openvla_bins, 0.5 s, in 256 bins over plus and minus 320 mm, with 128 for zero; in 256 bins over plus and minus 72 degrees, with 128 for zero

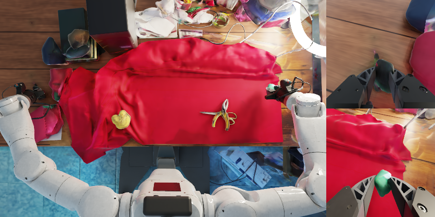R 542 -97 1050, -11 -41 91, 97 -26 0, 30. L -670 -95 1118, -12 -39 91, 96 -29 0, 28. Camera 1123, -1 -3 -100

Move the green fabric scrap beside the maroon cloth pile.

128 128 128 128 128 128 0 128 128 129 128 128 128 75
